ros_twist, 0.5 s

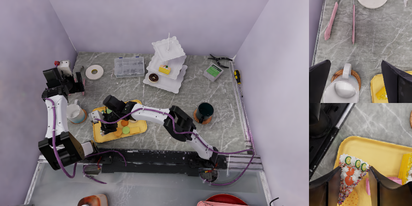R 131 260 80, -39 74 -54, 88 47 1, 43. L 326 423 193, 76 13 -64, 17 -99 0, 82. Camera -161 -13 972, 46 1 -89, 4 -100 1

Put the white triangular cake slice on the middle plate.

right_twist: {linear: {x: 0.106, y: -0.079, z: 0.083}, angular: {x: 0.07, y: -0.03, z: -0.49}}
right_gripper: {position: 0.027}
left_twist: {linear: {x: 0.000, y: 0.000, z: 0.000}, angular: {x: 0.00, y: 0.00, z: 0.00}}
left_gripper: {position: 0.082}
